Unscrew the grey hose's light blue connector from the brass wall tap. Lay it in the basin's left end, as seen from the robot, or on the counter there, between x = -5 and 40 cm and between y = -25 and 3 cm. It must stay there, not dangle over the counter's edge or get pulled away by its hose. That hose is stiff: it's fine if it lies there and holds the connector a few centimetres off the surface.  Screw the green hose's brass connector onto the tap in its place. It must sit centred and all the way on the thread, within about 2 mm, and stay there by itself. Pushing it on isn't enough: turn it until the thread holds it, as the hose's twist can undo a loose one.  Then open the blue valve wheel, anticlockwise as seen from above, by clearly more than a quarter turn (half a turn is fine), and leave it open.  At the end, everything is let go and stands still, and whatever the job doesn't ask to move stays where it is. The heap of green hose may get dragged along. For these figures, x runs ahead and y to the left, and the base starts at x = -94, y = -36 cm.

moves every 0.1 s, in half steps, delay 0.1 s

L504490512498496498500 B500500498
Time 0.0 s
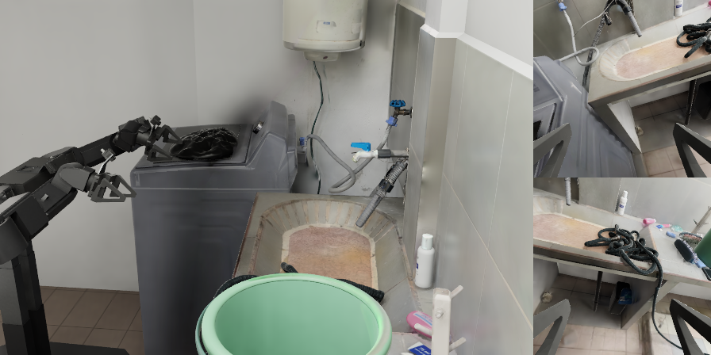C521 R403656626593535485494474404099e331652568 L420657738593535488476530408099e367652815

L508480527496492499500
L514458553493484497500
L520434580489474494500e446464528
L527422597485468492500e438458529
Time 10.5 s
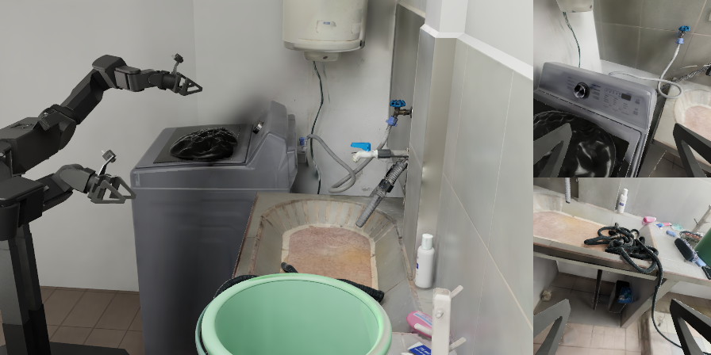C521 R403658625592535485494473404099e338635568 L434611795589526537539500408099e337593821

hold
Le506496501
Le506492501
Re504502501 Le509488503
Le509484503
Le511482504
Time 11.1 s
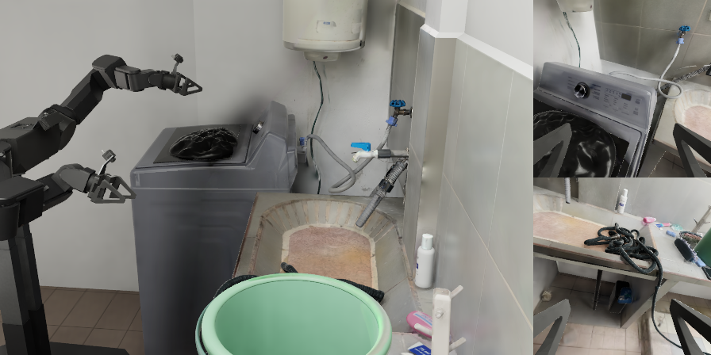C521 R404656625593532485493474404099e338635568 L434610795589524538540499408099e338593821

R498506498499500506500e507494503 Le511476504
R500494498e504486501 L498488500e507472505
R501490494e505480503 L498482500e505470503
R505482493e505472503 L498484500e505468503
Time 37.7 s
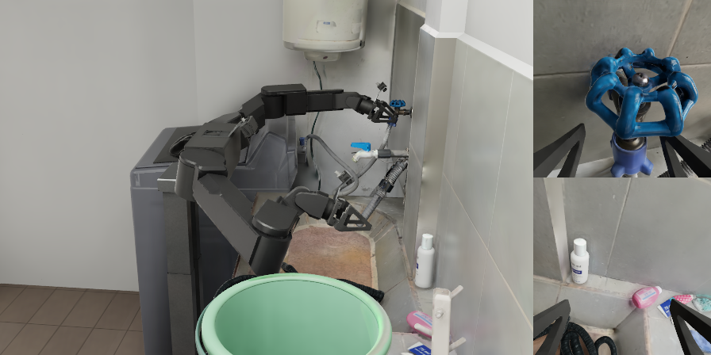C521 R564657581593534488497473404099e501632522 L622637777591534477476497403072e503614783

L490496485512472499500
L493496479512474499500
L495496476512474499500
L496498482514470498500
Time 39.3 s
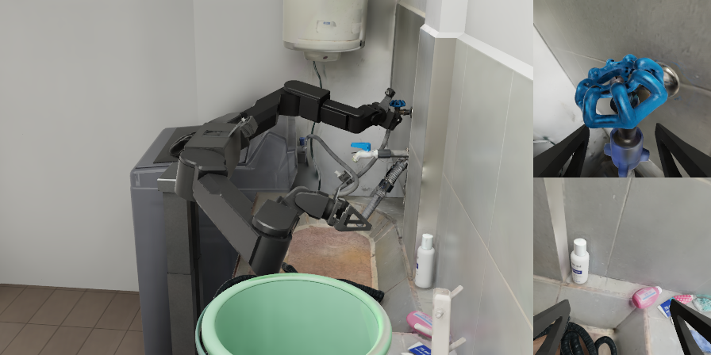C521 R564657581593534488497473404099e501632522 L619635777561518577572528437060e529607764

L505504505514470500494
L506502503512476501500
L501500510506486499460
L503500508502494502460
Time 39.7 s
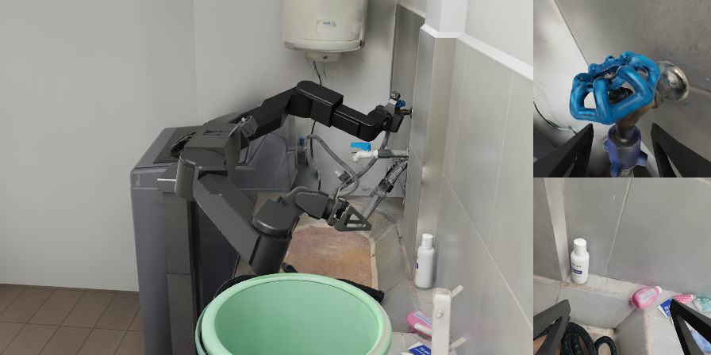C521 R564657581593534488497473404099e501632522 L620635777551513585580531448041e536607757

L499502508500496502460
L499500508502498500471e500508504
L499500508502498500471e500508504
L499506506500498500471
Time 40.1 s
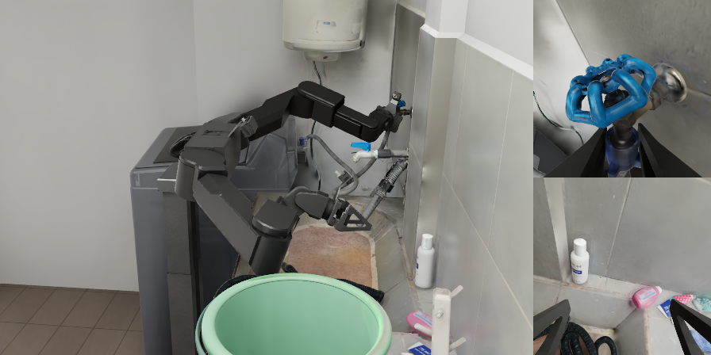C521 R564657581593534488497473404099e501632522 L620635777550512586580531449029e536607756

L499502506
L499500506
L499502506
L499500504
L499500506
L499500506
L499500504
L499500506
L500502504498506502490
L502504504496514502490
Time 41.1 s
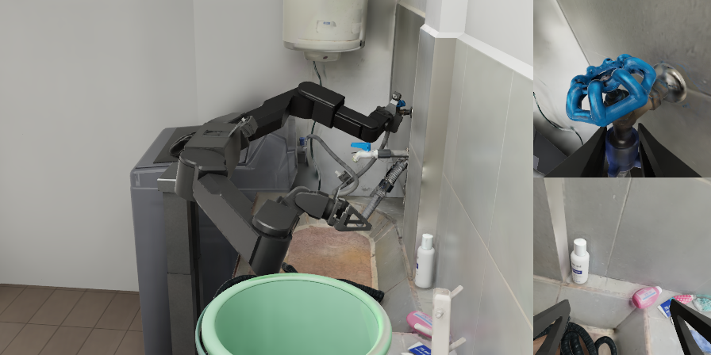C521 R564657581593534488497473404099e501632522 L620635777550513585580531448029e535607758

L500506504492524503490
L500508504490528503490
L497510504490530503490
L497510508490528503490
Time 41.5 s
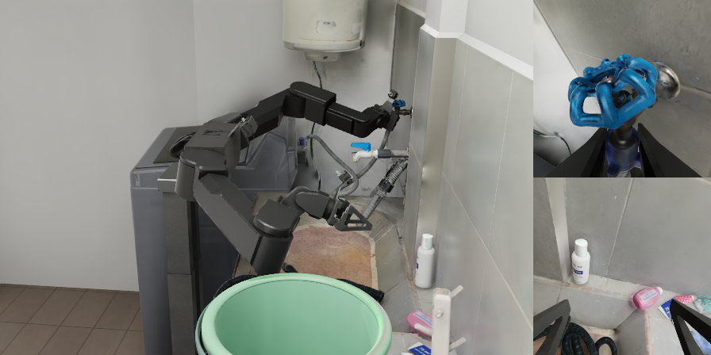C521 R564657582593534488498473404099e502632522 L621636777568519571566527430029e526609767

L497508506490528503490
L495510509490526503490
L495510509490526503490
L495510507491526505490
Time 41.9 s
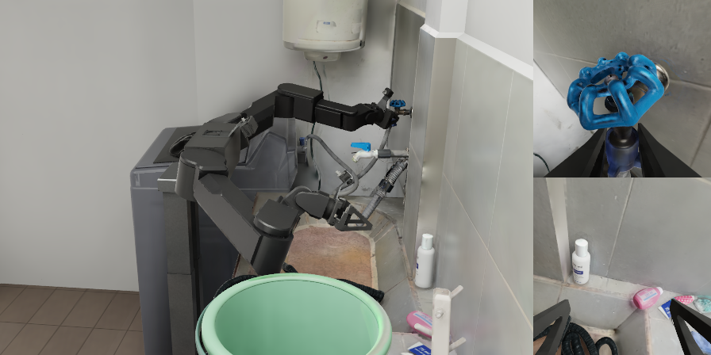C521 R564657582593534488498473404099e502632522 L621636776581525553549521415029e515612776

L495510509491526505490
L495510507490526503490
L495508507492526503490
L495508509493524505490
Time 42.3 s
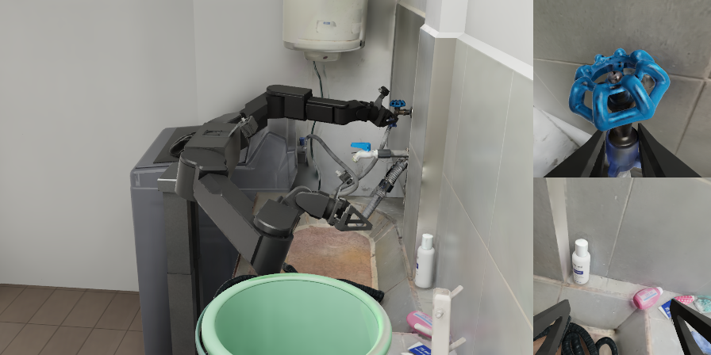C521 R564657582593534488498473404099e502632522 L621637776589528535531516406029e507614781

L495510507491524505490
L495510507490526503490
L495514507493526505490
L495510511494524503490
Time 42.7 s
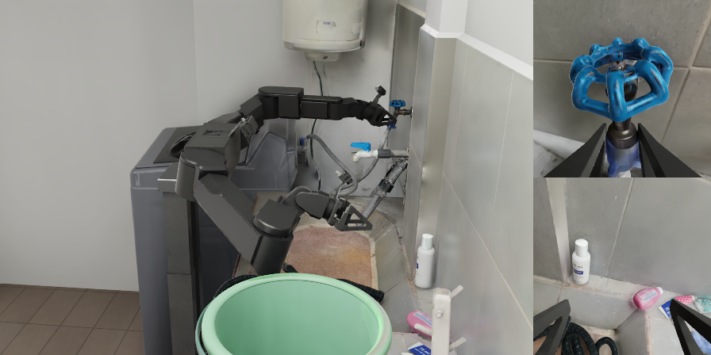C521 R564657582593534488498473404099e502632522 L620639775594533510508508401029e500615784

L496506515492524503490
L494506515492524503490
L496504515494518501490
L496506515496512502490
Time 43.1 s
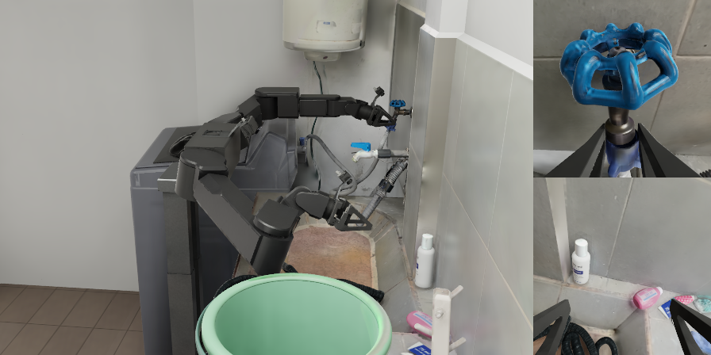C521 R564657582593534488498473404099e502632522 L620641775594533492491502400029e498616785

L495510511500506502490
L493512511
L493514509
L491514509
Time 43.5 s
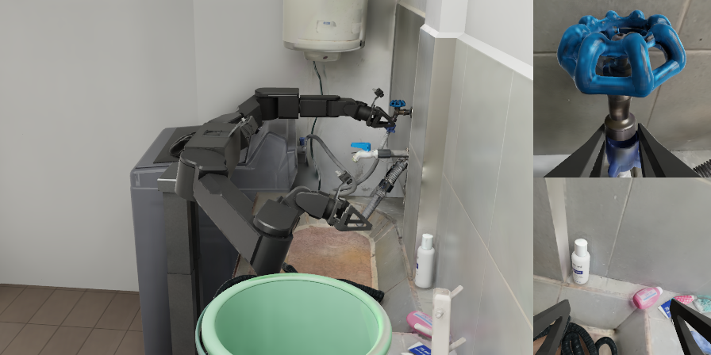C521 R564657581593534488498473404099e502632522 L620642775594533488487501401029e498617785

L491516505
L491512505
L493508505
L494508503
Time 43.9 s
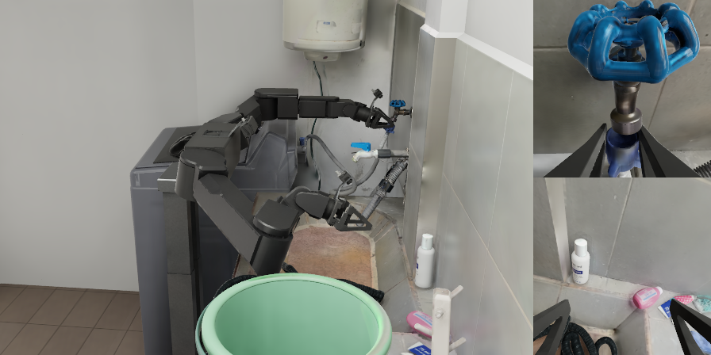C521 R564657581593534488498473404099e502632522 L619643776594532489488501401029e497617786

L494506501
L494508501
L496504500
hold
hold
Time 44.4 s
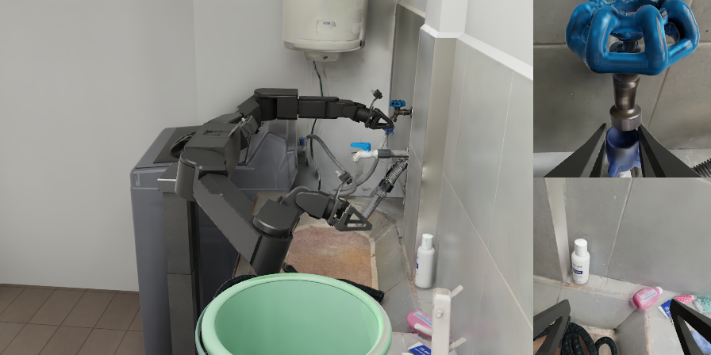C521 R564657581593534488498473404099e502632522 L619643776594533489488501401029e497617786

hold
hold
L488502499498504502490
L478506499497508504490
L455508497497516508490
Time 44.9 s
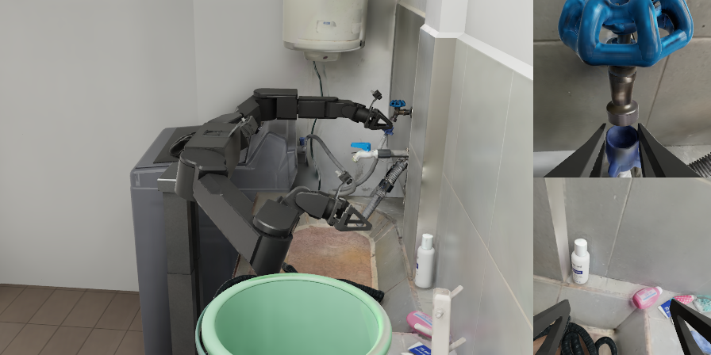C521 R564657581593534488497473404099e502632522 L617645775593535486485501401029e495618786

L439508495497522512490
L429496495500520514490
L435482492504516514490
L452474486503514508490
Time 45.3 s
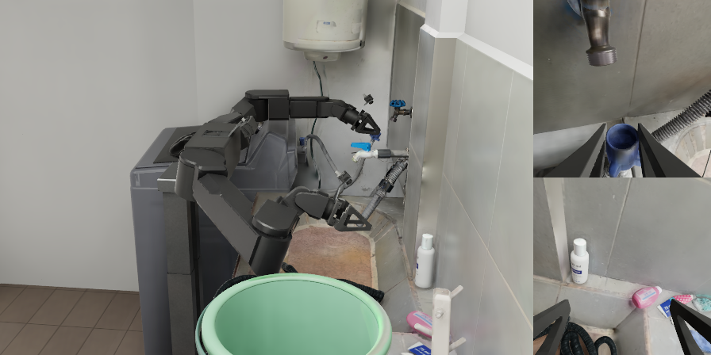C521 R564657581593534488497473404099e501632522 L603650774583549473470499405029e487620789

L466472482502512504490
L470476486502510504490
L472476489502508504490
L479476493502506502490
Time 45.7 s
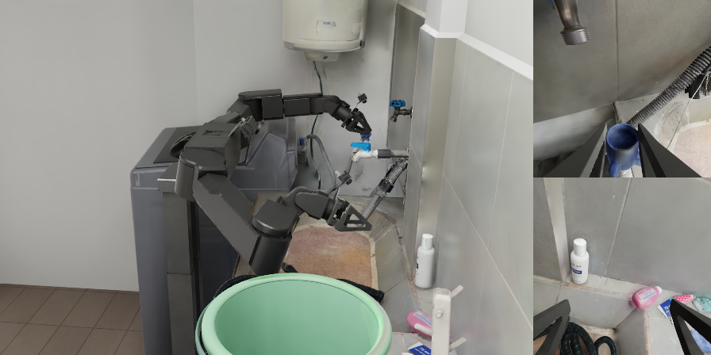C521 R564657581593534488497473404099e501632522 L595649771577555469463499407030e481621790

L483474492502506500490
L487478494
L489478495500504498490
L489480493500506500490
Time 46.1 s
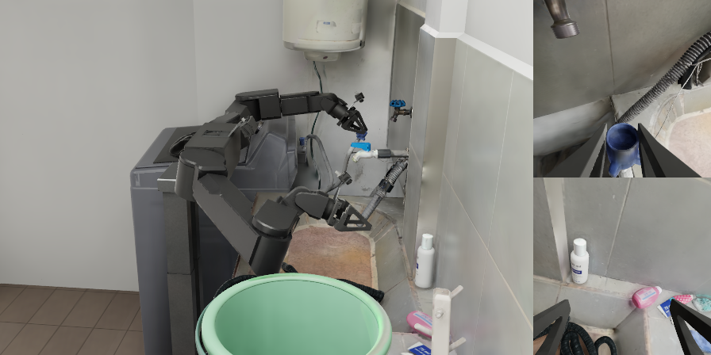C521 R564657581593534488497473404099e501632522 L592649770575558467460500408029e479621790

L489478495500504500490
L489478495502502500490
L493480495
L500482496
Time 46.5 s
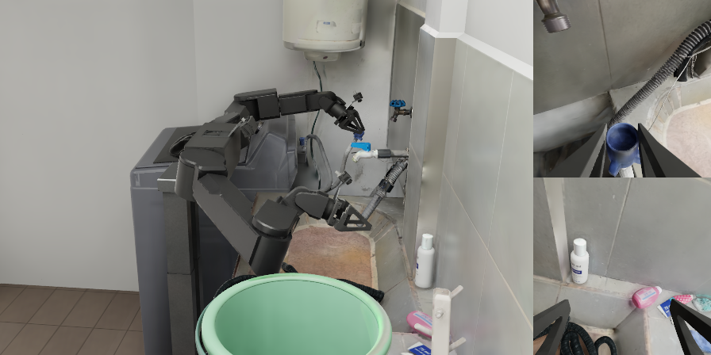C521 R564657581593534488497473404099e501632522 L589648770573560467458501409029e478622790

L502482498
L504482498
L504482498
L504482498
L502484498
L502488498
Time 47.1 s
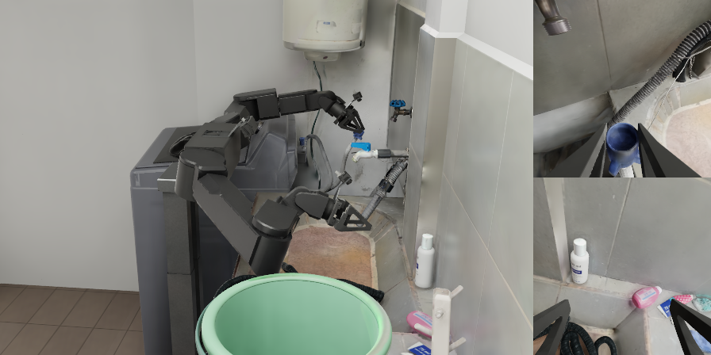C521 R564657581593534488497473404099e501632522 L590647770573560467458501409029e477622790

L502492498
L502494498
L502496498
L502496498
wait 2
B497496500
B494493500
B490490500
B487487500
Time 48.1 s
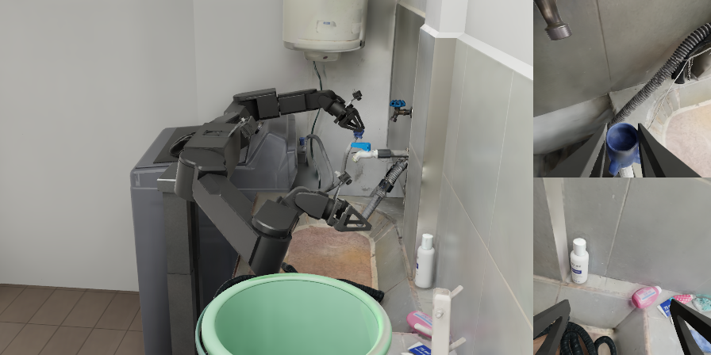C521 R563657580593534488497473404099e500632521 L589646769574559467458501409029e476622790

B486486500
B485485500
B485485500
B485486500
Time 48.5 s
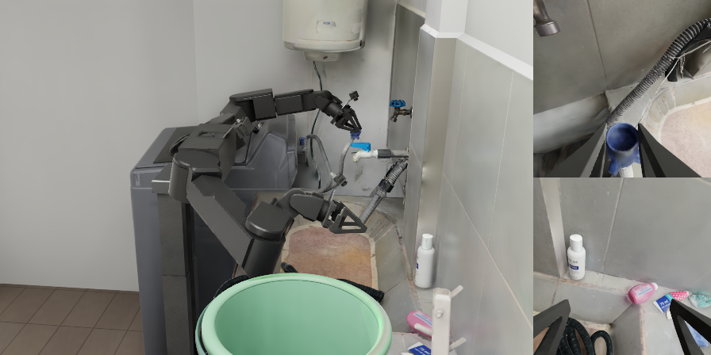C521 R560657577593534488497473404099e497632518 L585646766574559467458501409029e473622787

B485486500
B485486500
B485486500
B485486500
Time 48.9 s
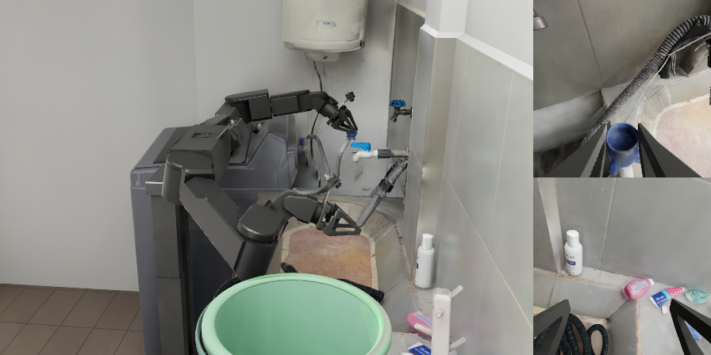C521 R556657574593534488497473404099e493632515 L581646763574559467458501409029e469622784

B485486500
B485486500
B485486500
B485486500
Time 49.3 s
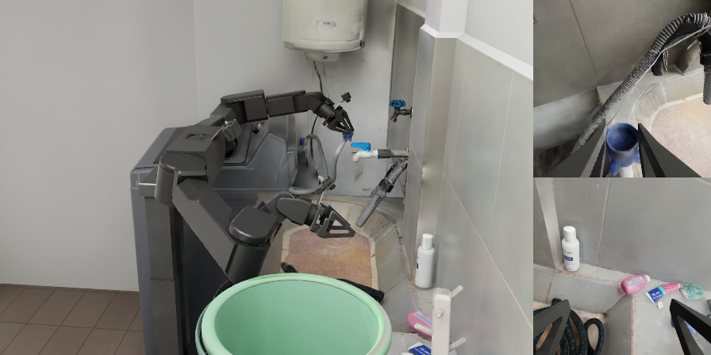C521 R552657571593534488497473404099e489632512 L577646760574559467458501409029e465622781

B486485500
B486485500
B486485500
B485486500
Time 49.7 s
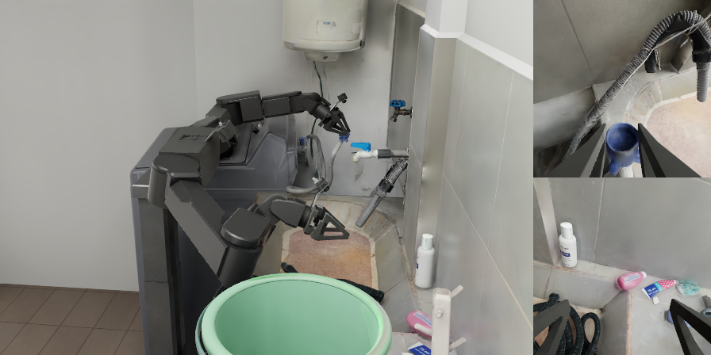C521 R547657568593534488497473404099e484632508 L573646757574559467458501409029e461622777

B485486500
B485486500
B485486500
B485486500
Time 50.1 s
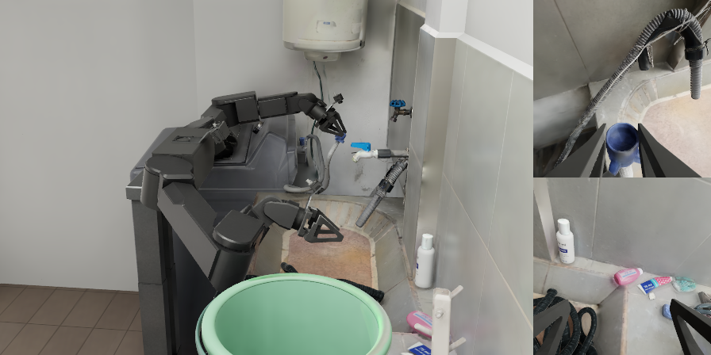C521 R543657565593534488497473404099e481632505 L569646754574559467458501409029e457622774

B485486500
B485486500
B485486500
B485486500
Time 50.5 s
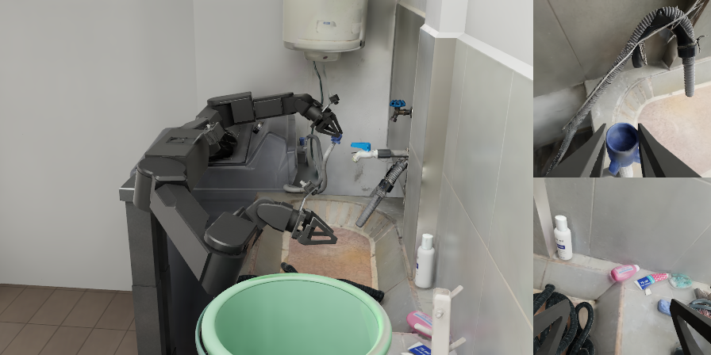C521 R539657562593534488497473404099e477632502 L565646751574559467458501409029e453622771

B485486500
B485485500
B485485500
B485485500
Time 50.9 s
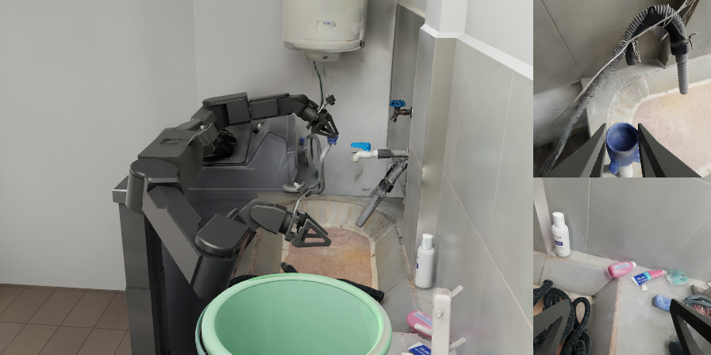C521 R536657559593534488497473404099e473632500 L562646748574559467458501409029e449622769

B485486500
B485486500
B486486500
B486486500
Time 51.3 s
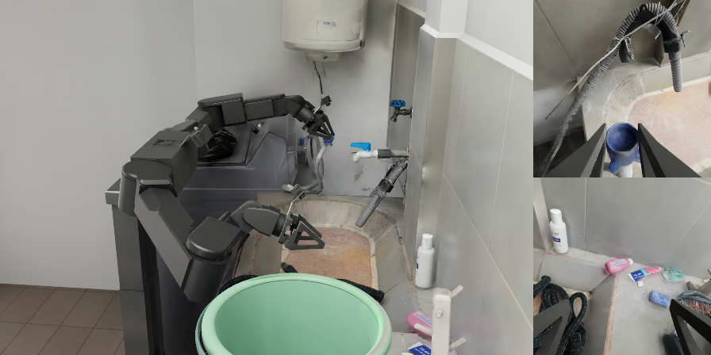C521 R532657556593534488497473404099e469632497 L558646745574559467458501409029e445622766

B486486500
B485486500
B485486500
B485485500
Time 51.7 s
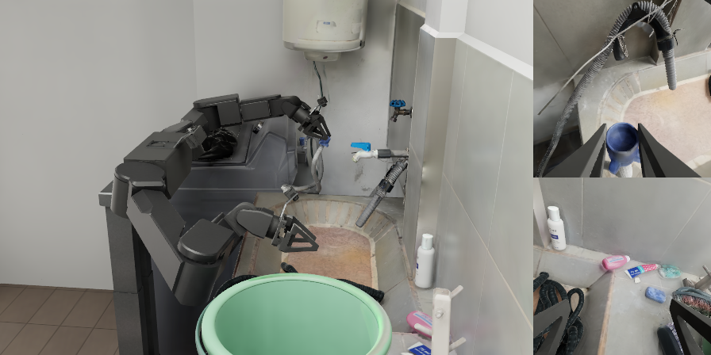C521 R528657553593534488497473404099e465632493 L553646742574559467458501409029e441622762

B488489500
B492492500
B495496500
hold
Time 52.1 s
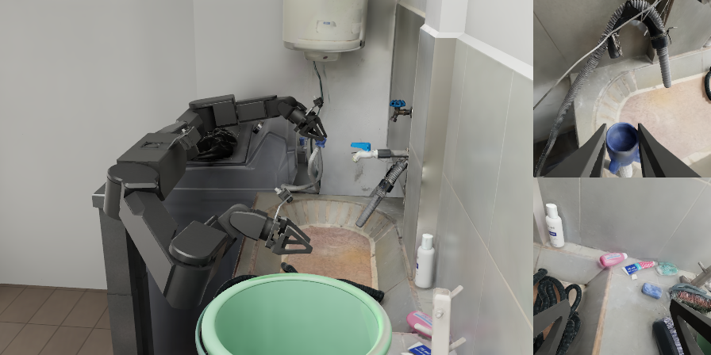C521 R525657551593534488497473404099e463632492 L551646740574559467458501409029e439622760

hold
hold
L498504496502504502490
L495510495505508505490
L491522489513516508490
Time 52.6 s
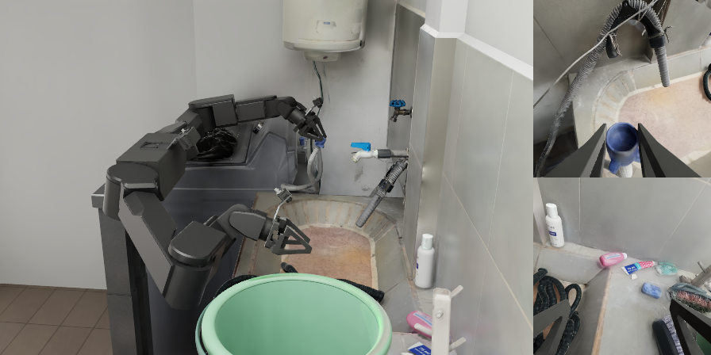C521 R525657551593534488497473404099e462632492 L550647738572560465455502411029e439622760

L490532485518520512490
L490544483520522516490
L488554485522524517490
L487558490525522519490
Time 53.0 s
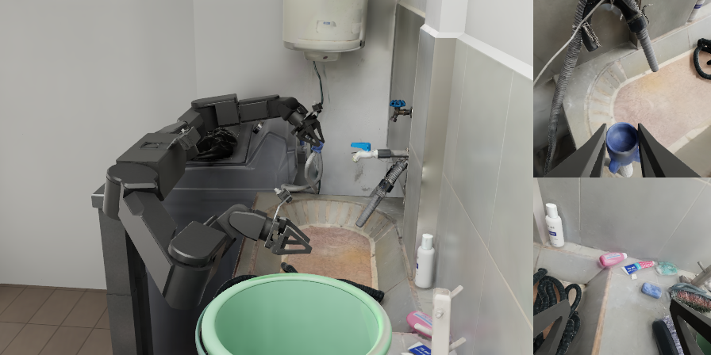C521 R525657551593534488497473404099e462632492 L547652733560569460439509421029e443621760

L487556492525522519490
L487556490523524519490
L487558492525522519490
L485558492525522519490
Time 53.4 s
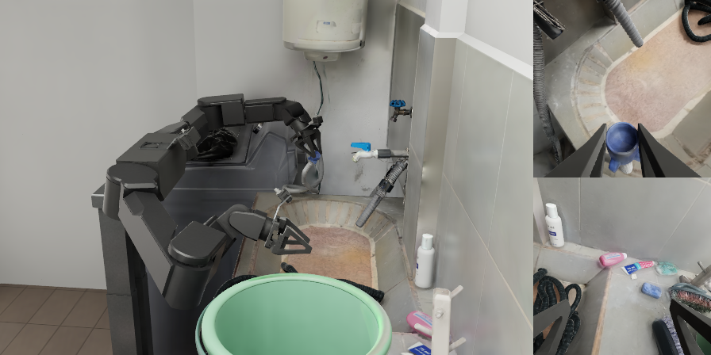C521 R525657551593534488497473404099e462632492 L544661728545581463424513436029e448619758

L482554488525522519490
L485556490525522519490
L482558488525524519490
L483558490527524521490
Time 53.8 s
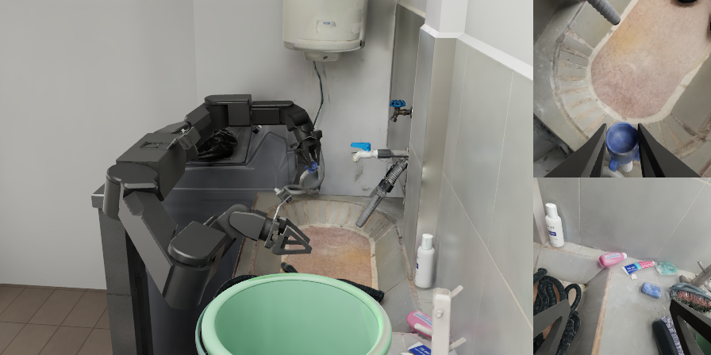C521 R525657551593534488497473404099e462632491 L541670723530590469412513454029e455617756

L481558490527524521490
L483558490525524519490
L479558491525524519490
L479558491527524519490
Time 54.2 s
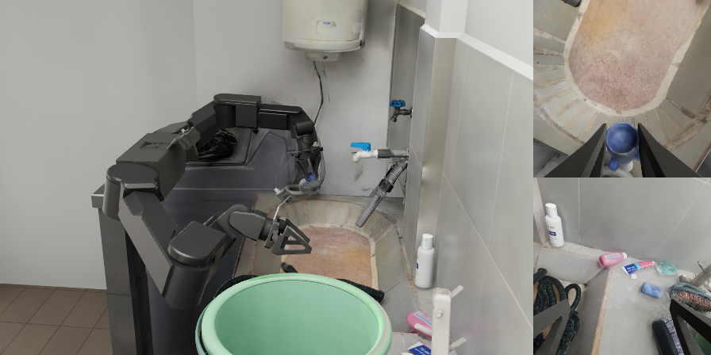C521 R525657551593534488497473404099e462632491 L538680719513597481403508475029e465616752

L478558489527526519490
L478560489528526517490
L481562490528526513490
L479568491529526508490
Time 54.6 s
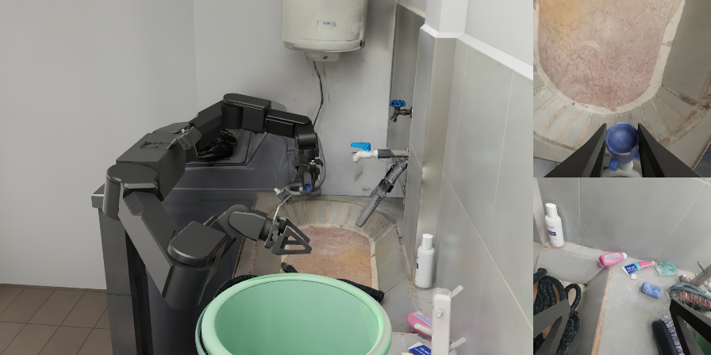C521 R525657551593534488497473404099e462632491 L535690716504600498400504495029e473616749

L481574490531524504490
L478576487529526503490
L478578487529526503490
L478578485529526503490
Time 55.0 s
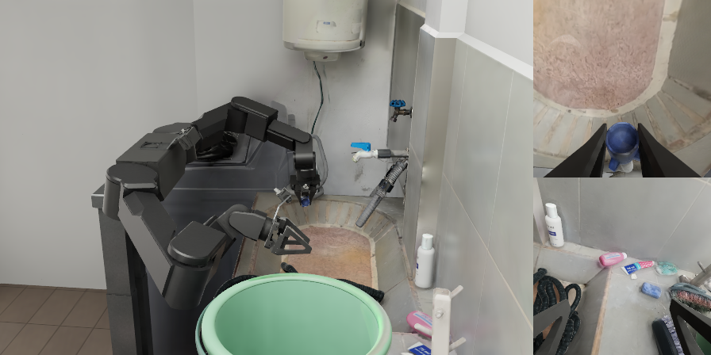C521 R525657551593534488497473404099e462632491 L533703714506599515401505510029e479619746

L478578483529528503490
L480570484525526503490
L482560484519520504490
L488542485510514503490
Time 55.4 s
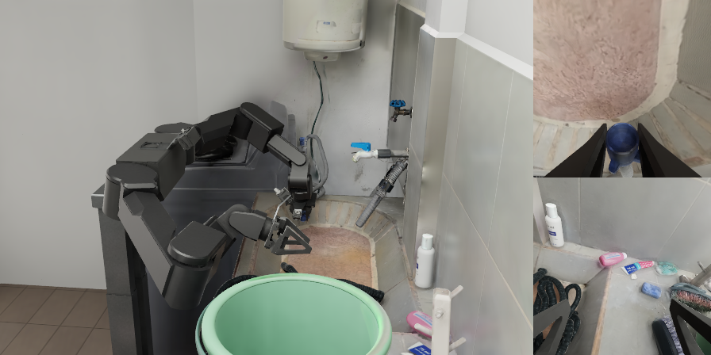C521 R525657551593534488497473404099e462632491 L531716714510594533403502524029e486624742

L488536485506510503490
L488534487504508501490
L488536487502508504490e511528493
L486524488501506506490e506522497
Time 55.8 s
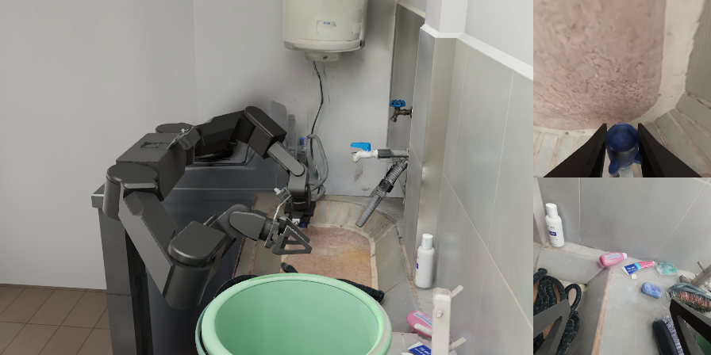C521 R525657551593534488497473404099e462632492 L530722713512592536404501528029e488627740

L495518489
L501514494
L499520492
L497522492
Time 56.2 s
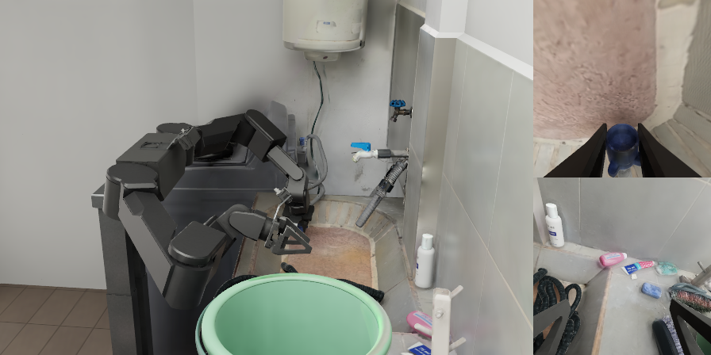C521 R525657551593534488497473404099e462632492 L530725713511593536404500529029e489630739

L497516490
L497514492
L497516492
L495516493500502502527
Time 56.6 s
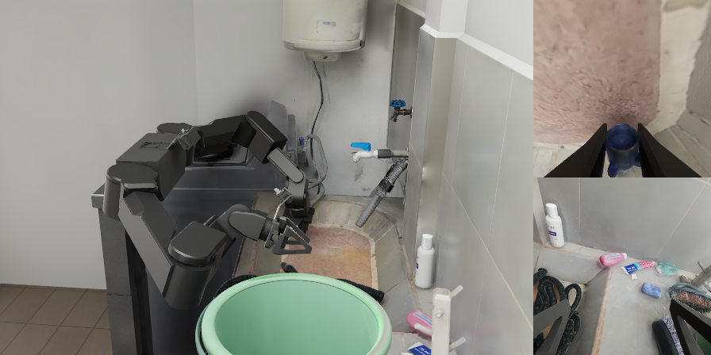C521 R525657551593534488497473404099e462632492 L530726713511593536404501529029e490630739

L495510493500502502527
L497506492498502502523
L500502496500502500505
hold
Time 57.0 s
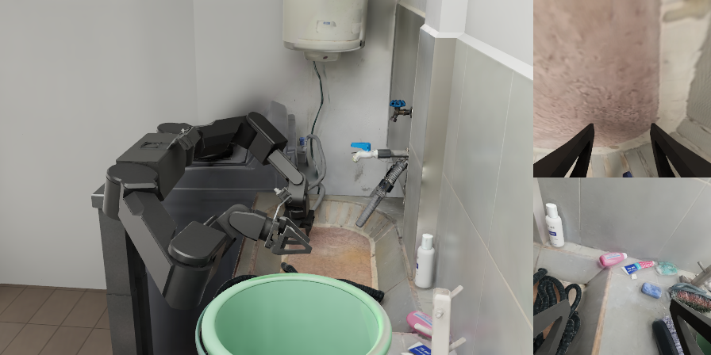C521 R525657551593534488497473404099e462632492 L529728712510593535404500529054e490631738

hold
hold
hold
hold
